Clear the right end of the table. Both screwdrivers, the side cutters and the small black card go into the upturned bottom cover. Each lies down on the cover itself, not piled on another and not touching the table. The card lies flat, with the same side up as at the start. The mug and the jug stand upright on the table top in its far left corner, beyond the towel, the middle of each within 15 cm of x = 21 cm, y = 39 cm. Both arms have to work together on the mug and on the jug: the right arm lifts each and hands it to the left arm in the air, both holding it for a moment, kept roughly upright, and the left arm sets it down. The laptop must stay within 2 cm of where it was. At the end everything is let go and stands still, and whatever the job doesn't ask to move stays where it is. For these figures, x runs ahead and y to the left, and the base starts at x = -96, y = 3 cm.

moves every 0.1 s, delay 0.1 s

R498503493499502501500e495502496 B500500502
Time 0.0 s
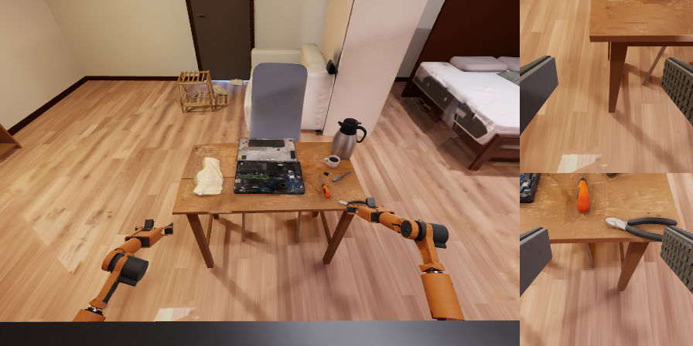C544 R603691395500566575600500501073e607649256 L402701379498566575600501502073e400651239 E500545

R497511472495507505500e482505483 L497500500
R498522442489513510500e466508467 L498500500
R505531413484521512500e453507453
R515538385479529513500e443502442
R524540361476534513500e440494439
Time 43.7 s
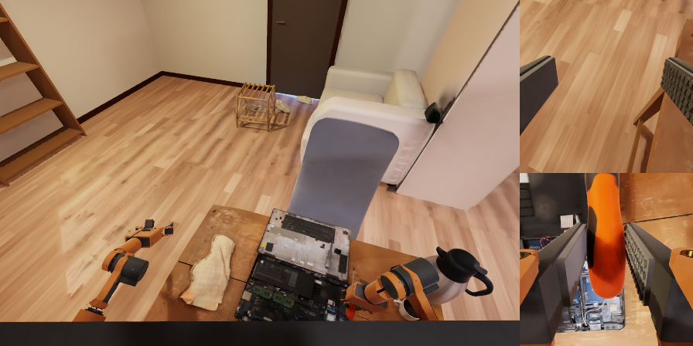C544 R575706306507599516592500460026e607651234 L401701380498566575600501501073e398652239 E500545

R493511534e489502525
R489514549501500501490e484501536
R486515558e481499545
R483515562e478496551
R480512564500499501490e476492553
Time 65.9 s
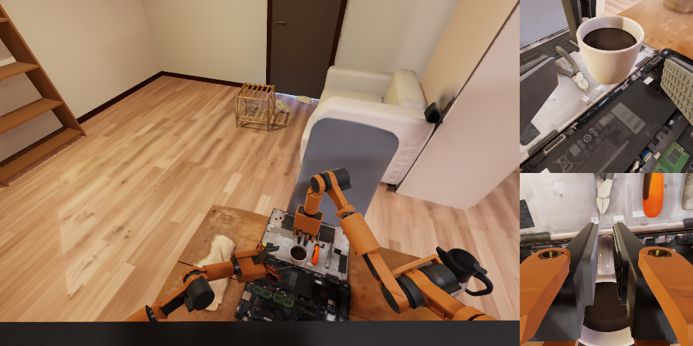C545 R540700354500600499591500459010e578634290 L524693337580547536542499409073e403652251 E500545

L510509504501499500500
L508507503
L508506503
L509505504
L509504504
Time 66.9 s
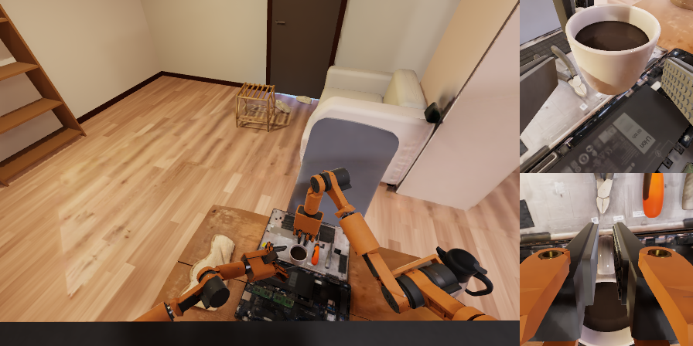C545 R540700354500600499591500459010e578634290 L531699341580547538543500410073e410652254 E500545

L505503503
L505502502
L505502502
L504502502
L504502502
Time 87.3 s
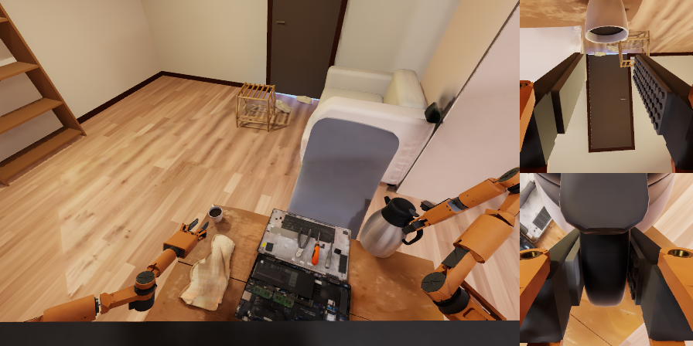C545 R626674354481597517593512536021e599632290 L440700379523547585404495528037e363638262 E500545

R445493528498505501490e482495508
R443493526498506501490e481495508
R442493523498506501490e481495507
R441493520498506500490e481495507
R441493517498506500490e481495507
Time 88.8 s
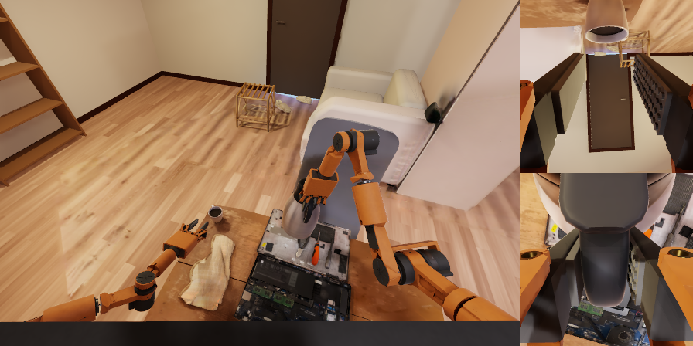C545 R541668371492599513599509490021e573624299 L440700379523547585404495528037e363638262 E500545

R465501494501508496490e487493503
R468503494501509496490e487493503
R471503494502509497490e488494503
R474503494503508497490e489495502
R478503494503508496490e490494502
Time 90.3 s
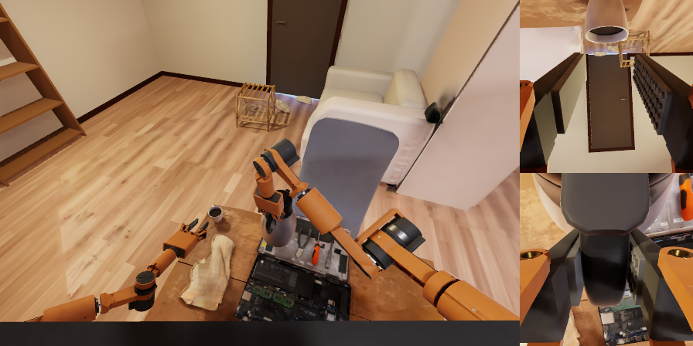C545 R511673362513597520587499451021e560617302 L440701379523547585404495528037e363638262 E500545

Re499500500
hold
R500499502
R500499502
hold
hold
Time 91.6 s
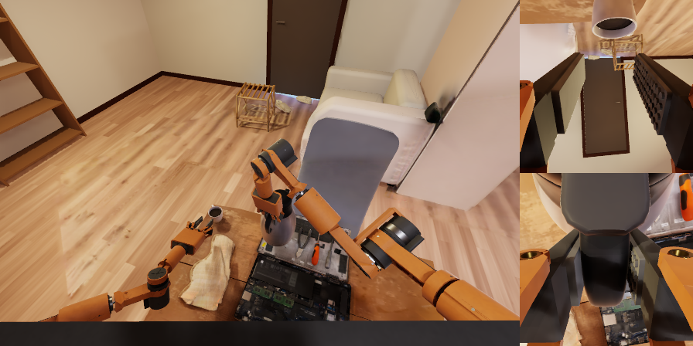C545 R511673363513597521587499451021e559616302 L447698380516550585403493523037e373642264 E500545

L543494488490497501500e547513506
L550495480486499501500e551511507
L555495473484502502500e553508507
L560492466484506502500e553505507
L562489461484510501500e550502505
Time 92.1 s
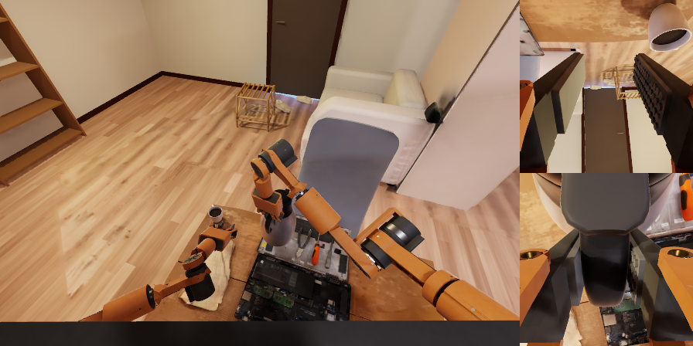C545 R511673363513597521587499451021e559616302 L471695370513569572403493524037e397647267 E500545

L560487459484513501500e547499505
L554484460486514501500e542497505
L545484465489513500500e534496503
L534486473493510499500e525497502
L520491483496506499500e515498501
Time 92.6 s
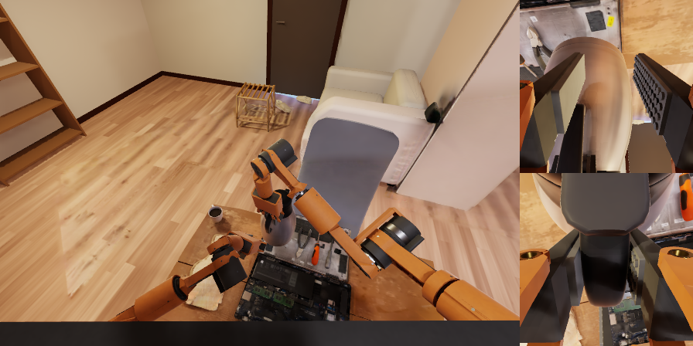C545 R511673363513597521587499451021e559616302 L499688351525584549412499547037e418647269 E500545

L507497494e506499501
hold
hold
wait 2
L503500504
L507500508
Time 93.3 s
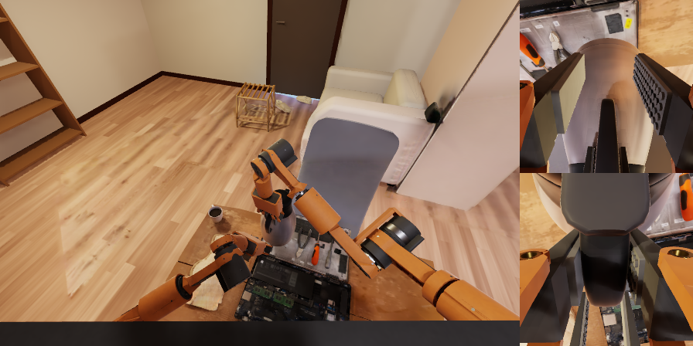C545 R511673363513597521587499451021e559616302 L502686348527585546413501550037e422646269 E500545

L507500509500500501500
L506500509
L504499505
L503499505
L503500506
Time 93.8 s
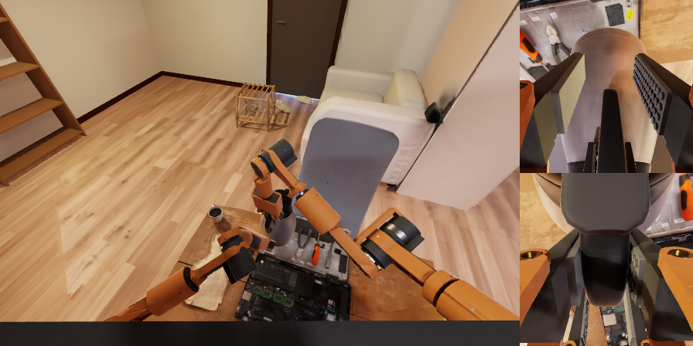C545 R511673363513597521587499451021e559616302 L505686352526585546413500550037e425644273 E500545

L504500507
L504500506
L503500505e499496509
L503500505e498496509
L502500505
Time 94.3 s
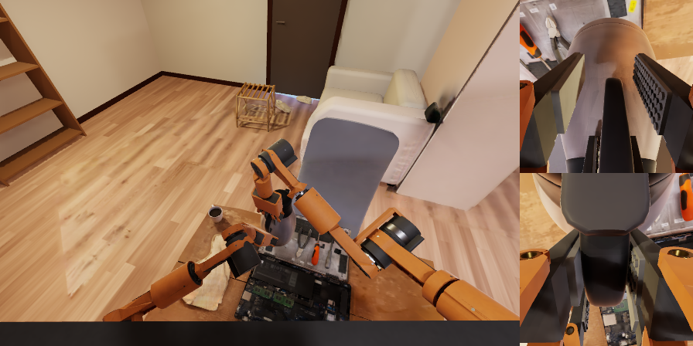C545 R511673363513597521587499451021e559616302 L507686355527585546414500550037e426643276 E500545

L502500504
L502500504
L502500504
L503500504
L503499504
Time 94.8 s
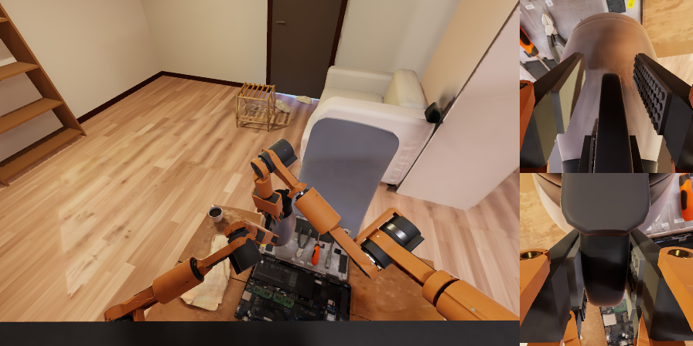C545 R511673363513597521587499451021e559616302 L508686357526585546414500550037e426642277 E500545

L502499504
L502500504
L503500504
L503500505
L501500503500499500463
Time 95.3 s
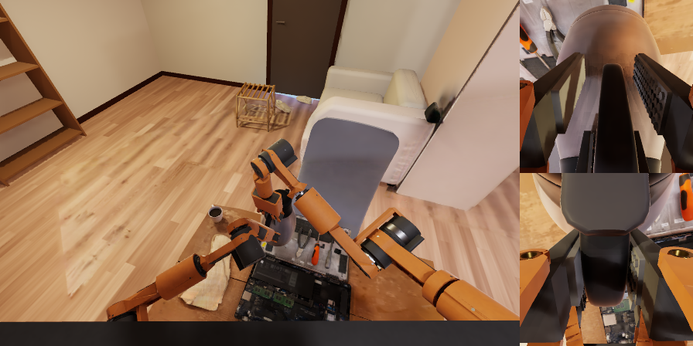C545 R511673363513597521587499451021e559616302 L509686359526585546413500550037e427641279 E500545

L500500501500499500463
L500500500500500500474e496499504
L500500500500500500484e496499504
L500500500500500500484
L500500500500500500484
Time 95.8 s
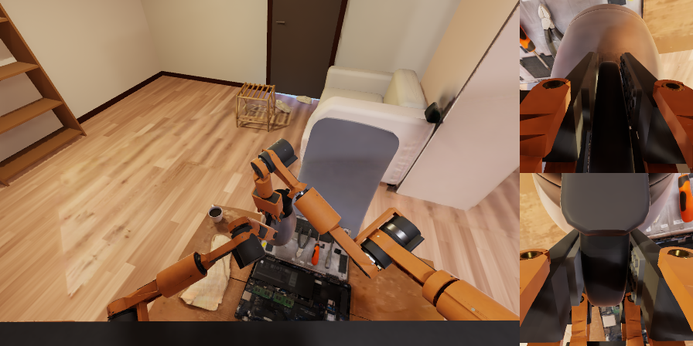C545 R511673363514597521587498451021e559616302 L509686359526585546413500550017e427640280 E500545

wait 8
R500500500500500500526
R500500500500500500526
R500499501500500500524
R501502499500500500507 L500498502
L501498502
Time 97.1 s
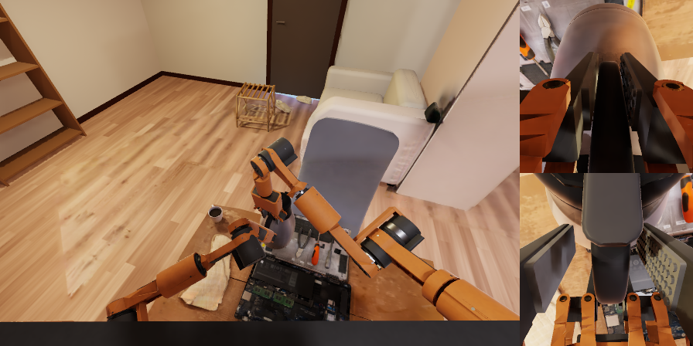C545 R510672364513597522587500450045e559616302 L508688358525586544413499550017e427640280 E500545

hold
hold
R499489498500500500508
R497479495500500500508
R495468493500500500518
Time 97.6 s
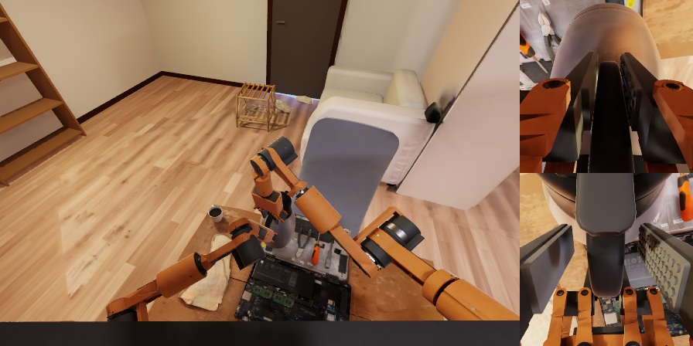C545 R511670362513597522587499450048e559615303 L508688358525586545413499550017e427640280 E500545

R494461492500500500514
R495466493500500500517
R496473494500500500510
R497486497500500500507
R499496500
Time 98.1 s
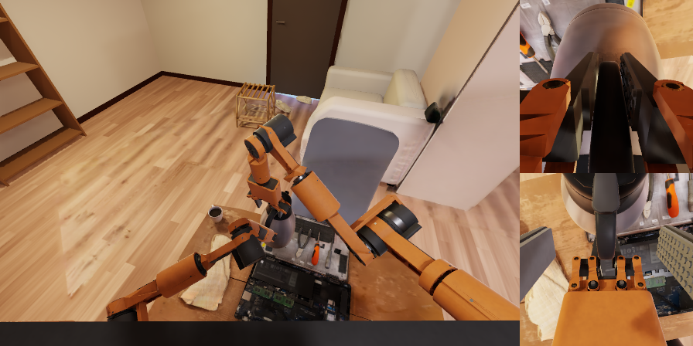C545 R508652359513597522587500450070e556609306 L508688358525586545413499550017e427640280 E500545

R500500500
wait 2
L495501503
L489501506
L487502507
L490502505
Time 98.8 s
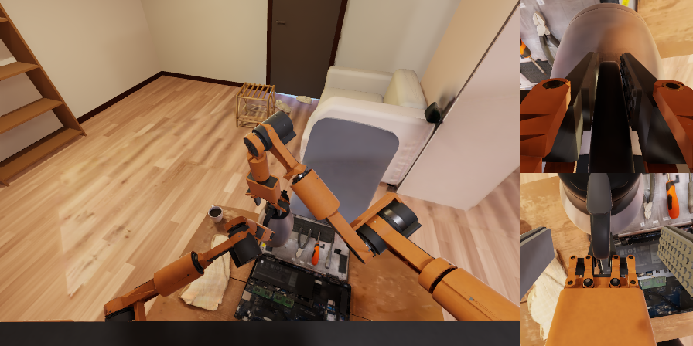C545 R508652360513597522587500450070e555608306 L506688360525586545413499550017e425640281 E500545

L491502505
L489502506
L488502507
L489502506
L490502506e487498506
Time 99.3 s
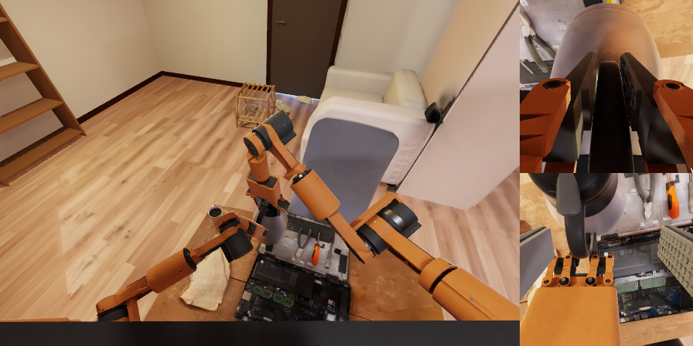C545 R508652359513597522587500450070e555608306 L500689363525586545413499550017e421640282 E500545

L489502506e485498507
L487502507
L489502506
L489502506
L489502507
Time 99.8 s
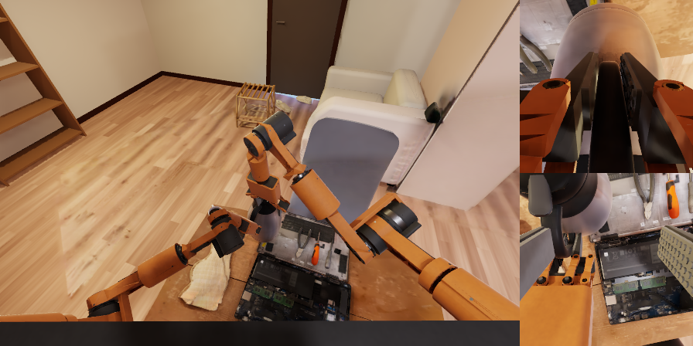C545 R508652359513597522587500450070e555608306 L495690366525586545413499550017e415640284 E500545

L488502507
L490501505
L489502506
L488502507e486497505
L487502507e485496506
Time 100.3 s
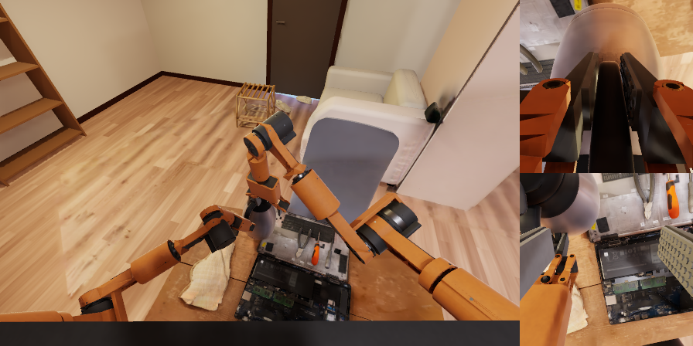C545 R508652359513597522587500450070e555608306 L489691370525586545413499550017e411639285 E500545

L489502506
L490502506
L489502506
L487502507
L489502506
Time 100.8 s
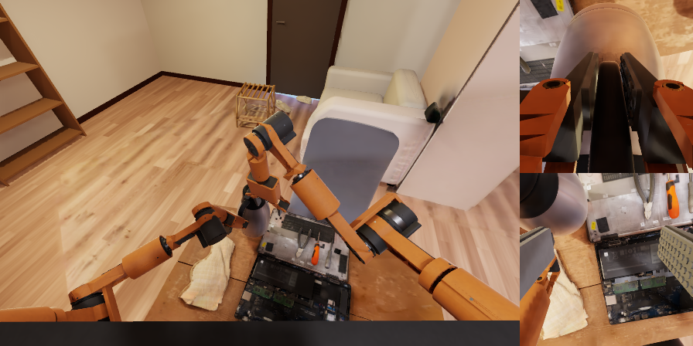C545 R508652359513597522587500450070e555608306 L483692373525586545413500550017e405638287 E500545

L490502506e485495506
L489503506e483494507
L487503507
L490502506
L492505504
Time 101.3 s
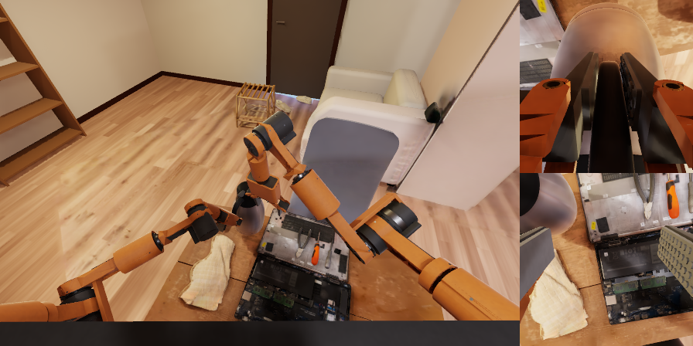C545 R508652359513597522587500450070e555608306 L477693377525586545413500549017e399636289 E500545

L492509505
L492508504
L494509502e490497502
L497512502e491498502
L497513501
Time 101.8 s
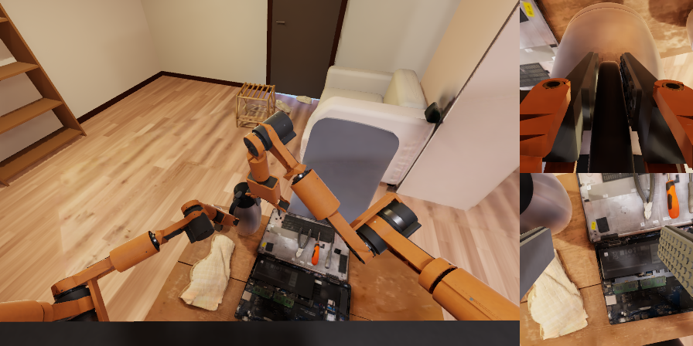C545 R508652359513597522587500450070e555608306 L474697378525586545413499550017e397635290 E500545

L498512500
L500512500
L500512500
L500512500
L499512499
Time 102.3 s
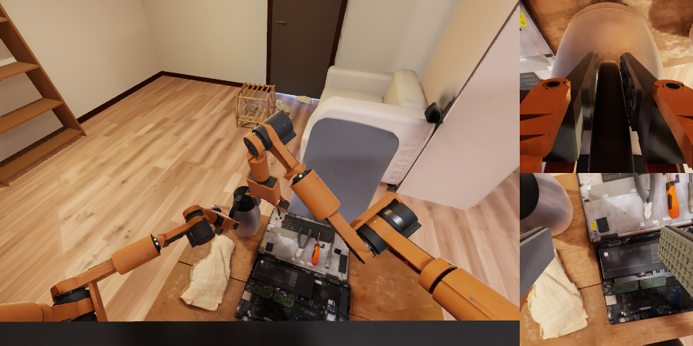C545 R508652359513597522587500450070e555608306 L474703379525586545413500550017e396636289 E500545

L499507499500500499530
L499504498499500499530
L499503498499499500527
L498503498499499501509
L498503498
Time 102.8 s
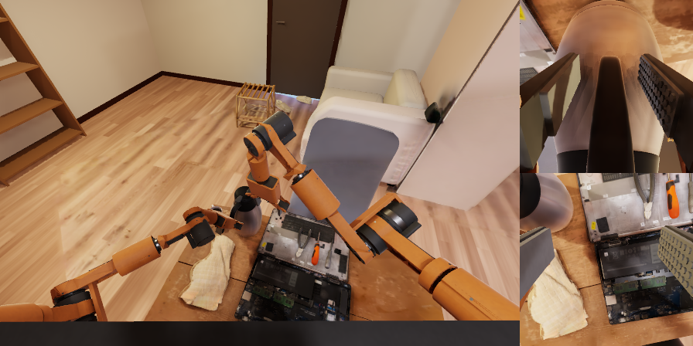C545 R508652359513597522587500450070e555608306 L475703380527584546413500550044e396636288 E500545

L498503498
L499502499
L494494490500500500509
L488485481500500500509
L482479471499500500518
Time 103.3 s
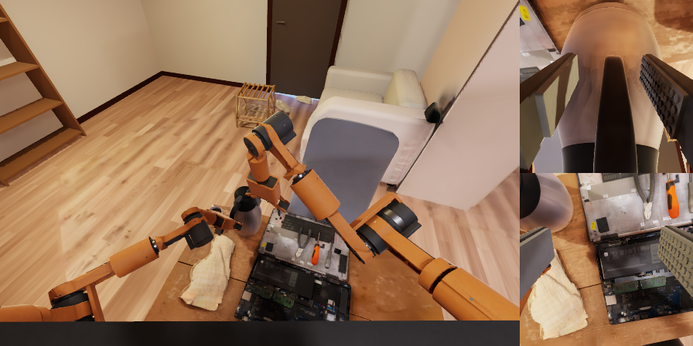C545 R508652359513597522587500450070e555608306 L474701377527584546413501550049e394637287 E500545

L480474466500500500514
L481479470500500501517
L485484477500500501510
L491491488500500500506
L497499497
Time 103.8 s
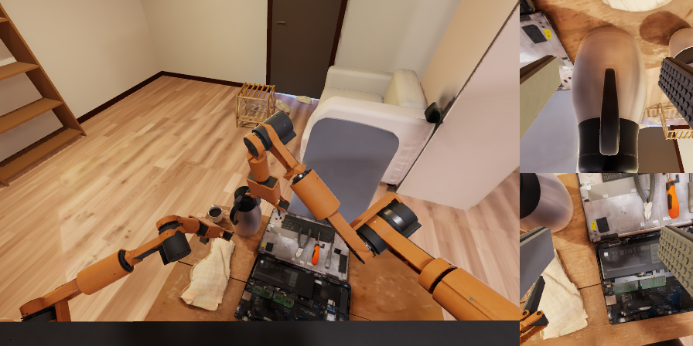C545 R508652359513597522587500450070e555608306 L466690363527585546413501550071e384638280 E500545

L499500500
hold
hold
hold
hold
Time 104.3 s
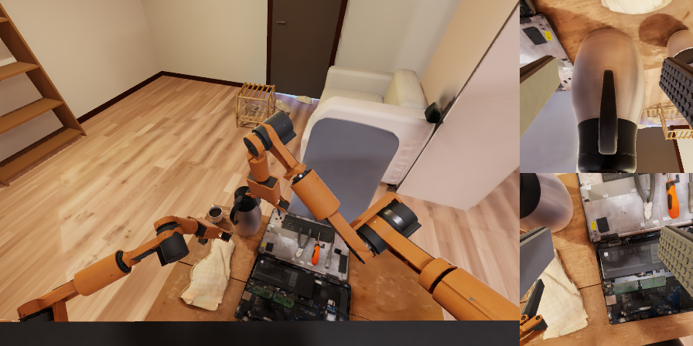C545 R508652359513597522587500450070e555608306 L465690363527585546413500550071e383638280 E500545

hold
hold
hold
hold
hold
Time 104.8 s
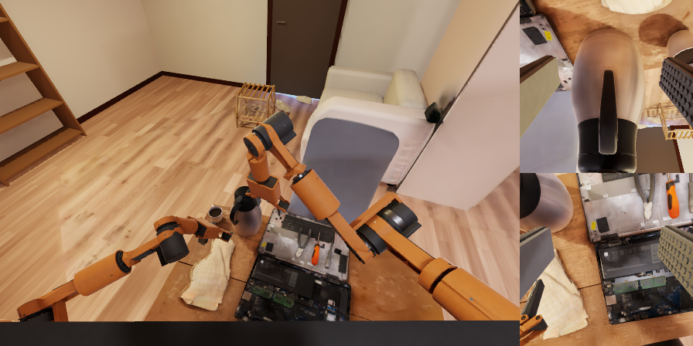C545 R508652359513597522587500450070e555608306 L465690363527585546413501550071e383638280 E500545

hold
hold
hold
hold
hold
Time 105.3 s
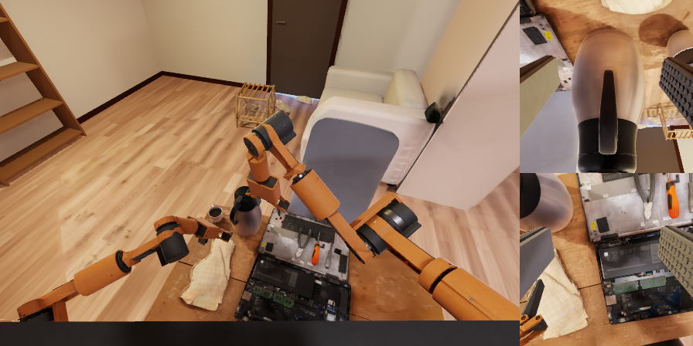C545 R508652359513597522587500450070e555608306 L465690363527585546413501550071e383638280 E500545

done
